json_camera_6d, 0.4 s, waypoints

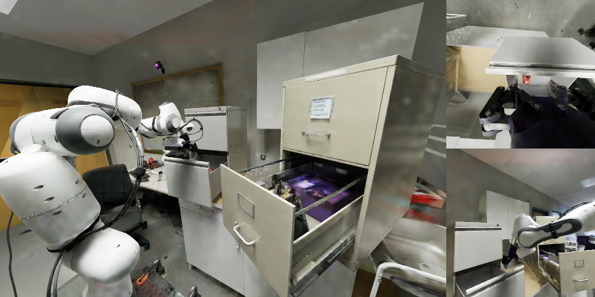R -204 46 945, 25 79 56, -89 -3 46, 75. Camera 639, -5 -97 -24
{"arm": {"position": [-0.204, 0.046, 0.945], "rotation": [-0.380, 0.610, -0.695, -0.889, -0.034, 0.456], "gripper": 0.075}}

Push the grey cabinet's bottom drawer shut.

{"arm": {"position": [-0.226, 0.108, 0.918], "rotation": [-0.374, 0.663, -0.649, -0.892, -0.067, 0.446], "gripper": 0.076}}
